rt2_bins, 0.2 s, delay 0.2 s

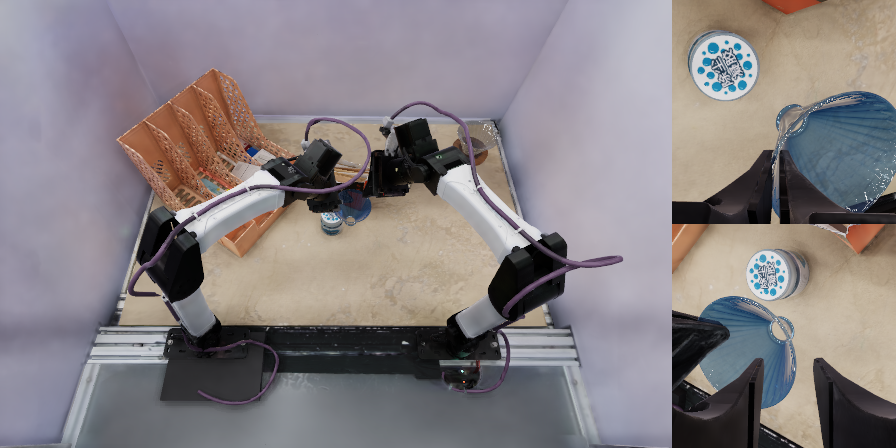R 322 -92 214, 44 47 -76, 26 -88 -40, 33. L 303 -3 176, 46 -34 -82, 1 -92 38, 5. Camera -187 4 955, 49 -1 -87, 0 -100 1

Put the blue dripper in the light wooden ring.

0 127 131 123 128 127 128 162 128 128 128 128 128 128 255
